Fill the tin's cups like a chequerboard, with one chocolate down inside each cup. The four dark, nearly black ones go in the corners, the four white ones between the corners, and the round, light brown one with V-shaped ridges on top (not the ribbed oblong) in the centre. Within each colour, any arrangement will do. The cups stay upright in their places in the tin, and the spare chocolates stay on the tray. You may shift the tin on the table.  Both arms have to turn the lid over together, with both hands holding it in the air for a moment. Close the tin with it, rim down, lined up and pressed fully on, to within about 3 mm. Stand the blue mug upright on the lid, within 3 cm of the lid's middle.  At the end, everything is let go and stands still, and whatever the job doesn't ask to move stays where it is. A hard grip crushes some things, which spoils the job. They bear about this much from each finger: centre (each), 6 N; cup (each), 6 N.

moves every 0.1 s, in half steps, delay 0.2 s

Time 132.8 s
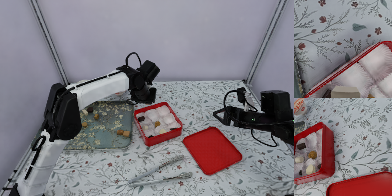C541 R573631367449552568584548526092 L502642400517586548597494476027

L492554495493492514500
L490550499493492512500
L494542502495492510500
L498538504497492508500
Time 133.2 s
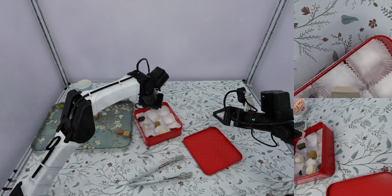C541 R573631367449552568584548526092 L507649399514588545597497476027

L498520504500492506500
L496506504502492504500
L496490504504494502500
L498486504504494500500
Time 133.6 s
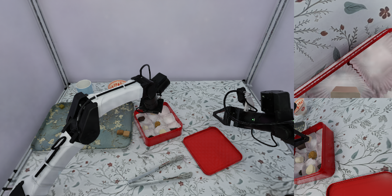C541 R573631367449552568584548526092 L506658399509591541597501477027

L498486504504494500500
L498486504504494500500
L498488504504494500500
L498492504
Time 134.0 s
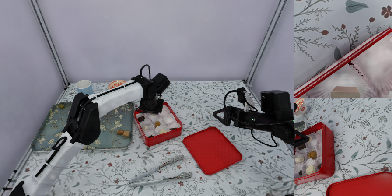C541 R573631367449552568584548526092 L506657399509591541597501477027

hold
hold
L500504500
L500508498
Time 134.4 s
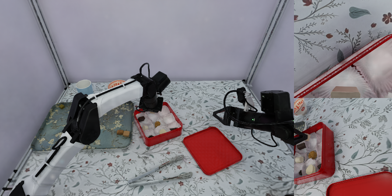C541 R573631367449552568584548526092 L505655400508590543598501480027

L500506498
L500504498
hold
hold
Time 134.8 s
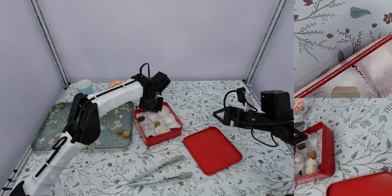C541 R573631367449552568584548526092 L505656400507590543598502480027

L500514498
L498524498498500504500
L498534496496500504500
L498534498496500504500
L498536498496500504500
L498536498496500504500
L500526498
